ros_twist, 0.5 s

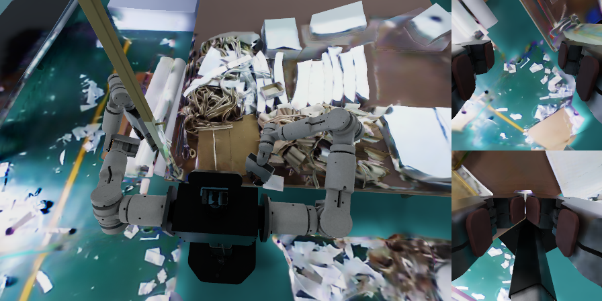R 324 -188 6, 0 1 -100, -60 -80 -1, 15. L 436 440 222, -10 -2 -100, -65 -75 8, 102. Camera -199 -45 1393, 46 3 -88, 6 -100 0

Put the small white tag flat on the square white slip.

right_twist: {linear: {x: -0.007, y: 0.002, z: 0.000}, angular: {x: 0.00, y: 0.00, z: -0.03}}
right_gripper: {position: 0.015}
left_twist: {linear: {x: 0.000, y: 0.000, z: 0.000}, angular: {x: 0.00, y: 0.00, z: 0.00}}
left_gripper: {position: 0.102}
